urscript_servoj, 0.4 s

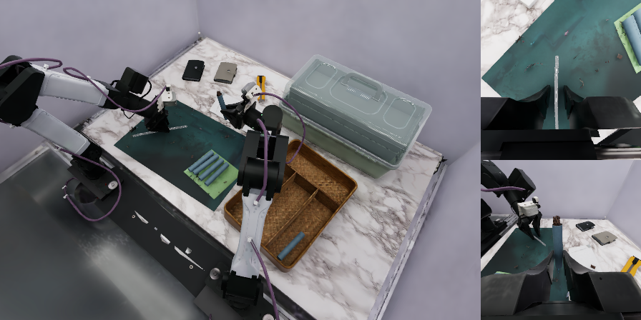R joints 27 135 76 73 -65 11, 400 70 140, -4 99 11, 100 4 2, 17. L joints 0 77 27 -3 27 30, 277 254 35, 54 -44 -72, -62 -78 1, 28. Camera -58 -349 831, 41 32 -85, 62 -79 0
servoj([0.4684, 2.3544, 1.3245, 1.2704, -1.1384, 0.1897]) # right
rq_move(201) # right
servoj([0.0063, 1.3400, 0.4656, -0.0534, 0.4705, 0.5243]) # left
rq_move(170) # left

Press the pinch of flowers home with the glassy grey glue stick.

rq_move(225) # right
servoj([0.0209, 1.3951, 0.4429, 0.0148, 0.4824, 0.5569]) # left
rq_move(169) # left
